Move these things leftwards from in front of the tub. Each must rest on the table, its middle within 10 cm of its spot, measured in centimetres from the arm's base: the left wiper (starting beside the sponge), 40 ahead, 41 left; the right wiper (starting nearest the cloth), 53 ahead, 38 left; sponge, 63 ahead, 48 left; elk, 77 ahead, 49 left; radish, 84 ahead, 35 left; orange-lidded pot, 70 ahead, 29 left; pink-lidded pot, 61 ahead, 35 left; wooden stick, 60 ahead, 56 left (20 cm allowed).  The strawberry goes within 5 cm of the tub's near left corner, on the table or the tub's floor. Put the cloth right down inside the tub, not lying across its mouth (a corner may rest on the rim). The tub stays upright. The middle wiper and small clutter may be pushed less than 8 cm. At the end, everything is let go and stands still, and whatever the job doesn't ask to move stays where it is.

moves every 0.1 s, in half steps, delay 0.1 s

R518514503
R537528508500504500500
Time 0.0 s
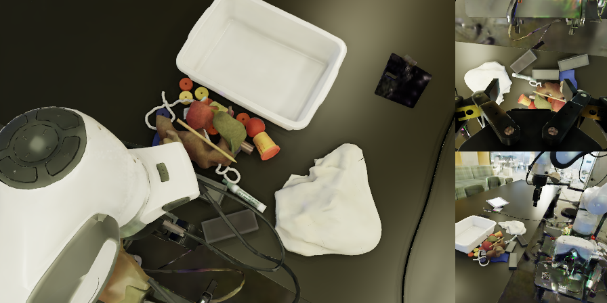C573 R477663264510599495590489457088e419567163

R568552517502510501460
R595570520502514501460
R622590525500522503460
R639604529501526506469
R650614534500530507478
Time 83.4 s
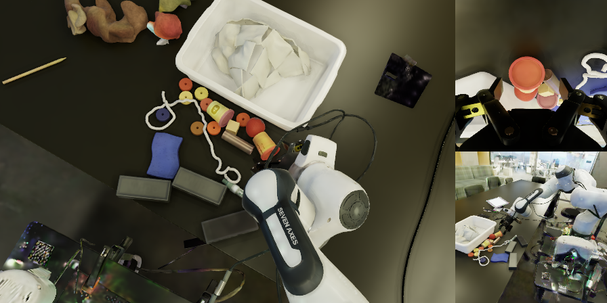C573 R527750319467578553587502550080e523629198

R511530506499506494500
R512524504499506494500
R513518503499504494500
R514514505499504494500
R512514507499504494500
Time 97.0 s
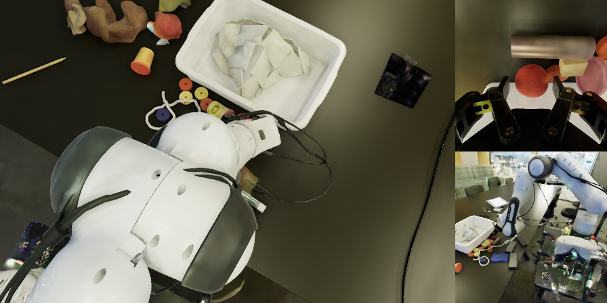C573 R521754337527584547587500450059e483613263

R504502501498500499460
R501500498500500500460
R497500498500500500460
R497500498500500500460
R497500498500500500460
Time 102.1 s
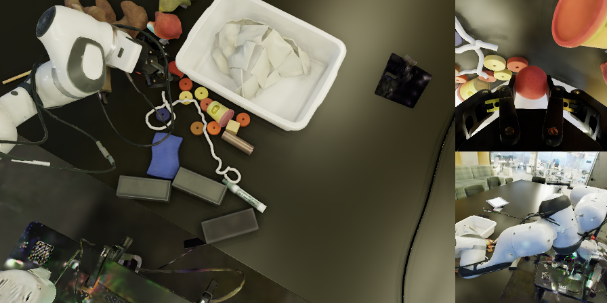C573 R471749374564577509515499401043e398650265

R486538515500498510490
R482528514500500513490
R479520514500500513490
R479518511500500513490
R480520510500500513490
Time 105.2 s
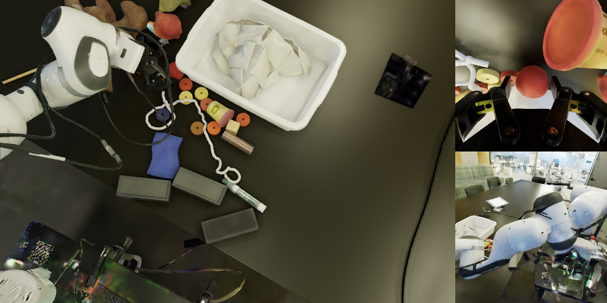C573 R470754376561579509515499401059e402649267

R487484497
R474468495
R455448476
R441432455
R443440406494488505524e414384447
R452454365490474507524e411358435
R494472337481454511522
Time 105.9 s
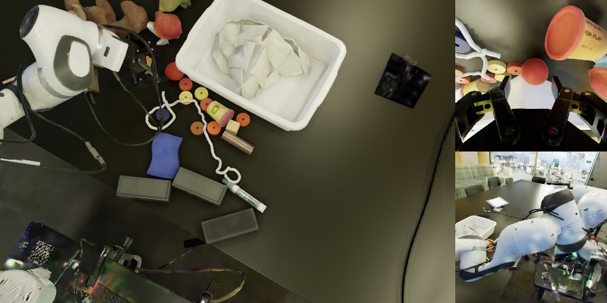C573 R463745372563577511520498402065e395643263

R527488319475438513513
R564490335472434514505
R581486358473432515500
R581482401477440517500
R576478437481446521500
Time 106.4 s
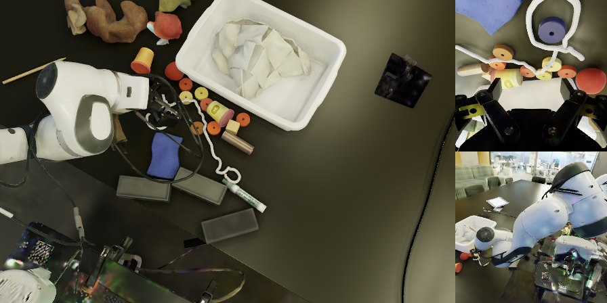C573 R476744347558579520553483417083e392623259

R561474476487458520500
R549472502494466518500
R529474517501478516500
R514480521504486511500
R494486518506492509500
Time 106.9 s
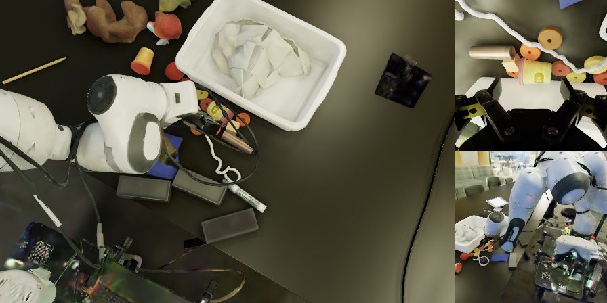C573 R493743341549584523570478432083e414609268

R482490517507494508500
R477494517507494508500
R477492517507494508500
R482490517508496506500
R485488516508496506500
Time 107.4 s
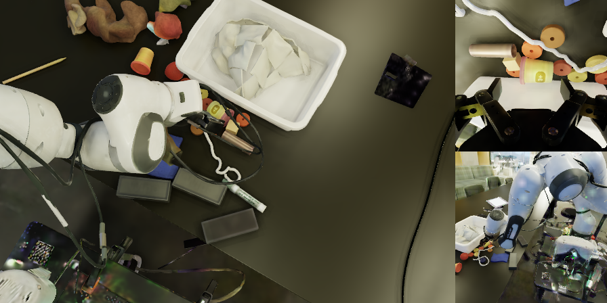C573 R493743341547585523571479433083e417608269

R489490511506498505500
R492492507
R494496501
R497498498
R498502493
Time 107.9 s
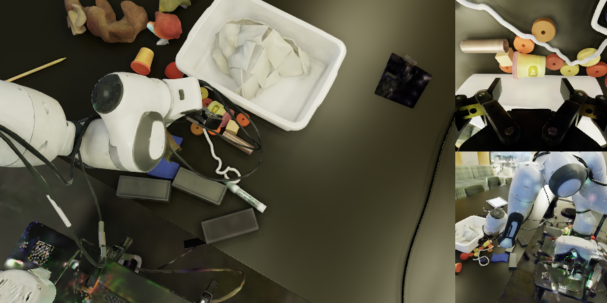C573 R492741344545585527572483433083e419606269

R500504493
R500502493
hold
hold
hold
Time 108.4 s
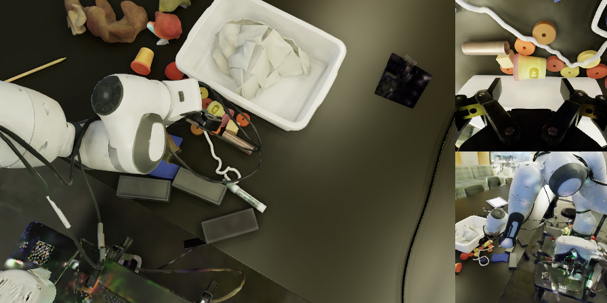C573 R491741343545585526573483433083e419606269

hold
R509512512
R520524520
R528540526
R535554530
R537560531
R535562530
R529554527
R523548525
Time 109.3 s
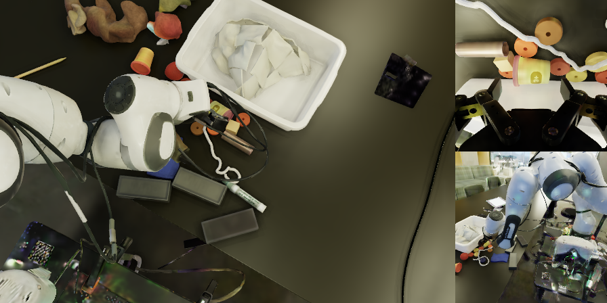C573 R496747345545586526572483433083e423611271

R514540518
R507534510
R504526508
R504522508
R507518510
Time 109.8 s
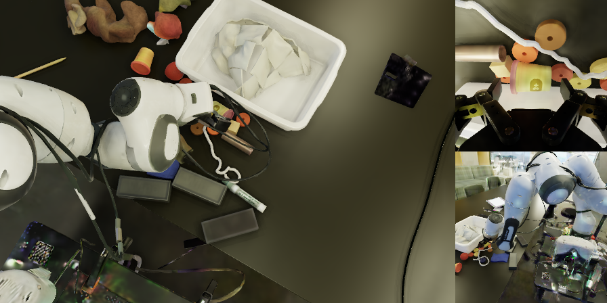C573 R497751345545586526573482434083e424615273

R507516510
R508516509
R508516509
R507514508500500500460
R504508505500500500460
R500502503502500501460
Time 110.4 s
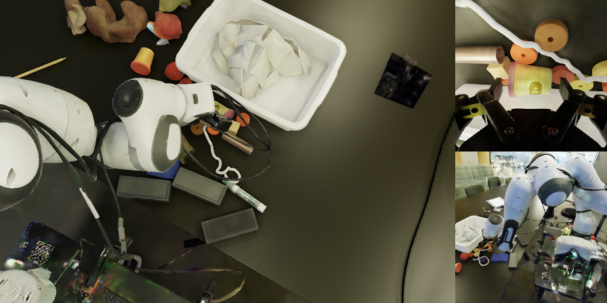C573 R498753346545585526573482434076e425616274

R499498502502500501460
R497498500500500500460
R497498498500500500460
R497498498500500500460
R497498498500500500460
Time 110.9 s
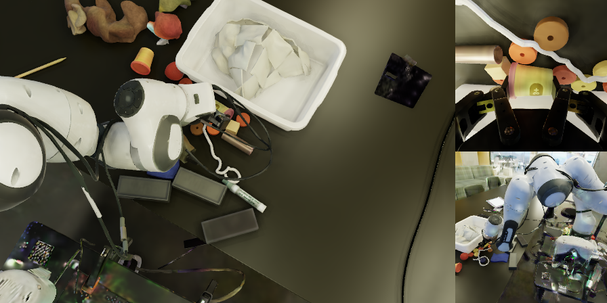C573 R498753347545585527573482434057e425617274

R497498498
R497498498
R497498498
R497498498
R497498498
R497498498
R498498496
R498498496
R500498497
R500498497
R500498497
R500498497
R500498497
R500498497
R500498497
R501498498
R501498498
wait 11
R492482491
R481468483
R451452482
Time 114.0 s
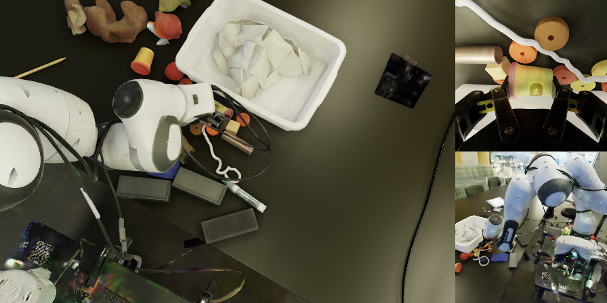C573 R497752346545585527573482434057e424616273

R424440484
R387446507499494502490
R361456524499488502490
R346472546499480502490
R348484560499476502490
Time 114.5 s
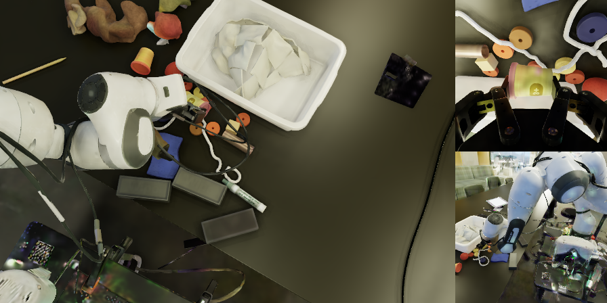C573 R480744348543585530577483438057e414609268

R361496567498476499490
R373502574498476499490
R389508576500478497490
R399516576500480497490
R417530570501486496490
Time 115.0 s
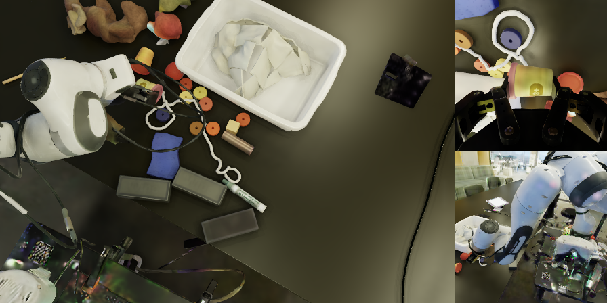C573 R452741358537586535585484450057e403608262

R427542565501492496490
R450556552501496496490
R464566543
R484564533
R495560526
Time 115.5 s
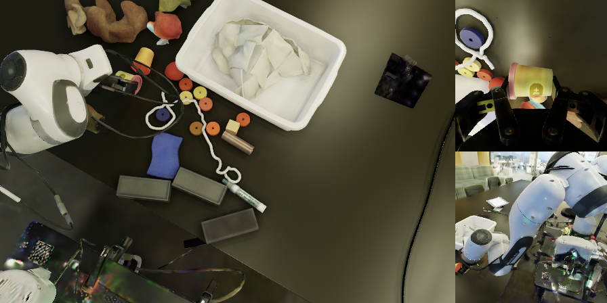C573 R440745365535586537587483454057e398614262

R499546522
R498534519
R498524519
R497520518
R498518516
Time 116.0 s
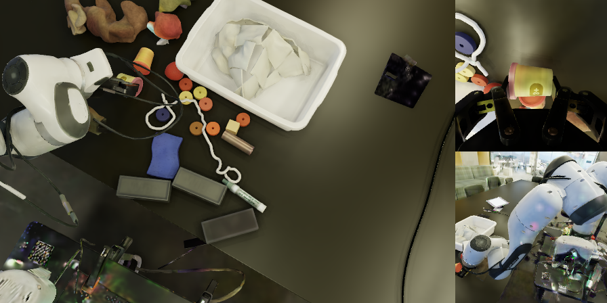C573 R440750366537586537587482455057e397619263

R499518517
R500518513500500500527
R501514508500500500527
R501510506500500500527
R499504502500500500520
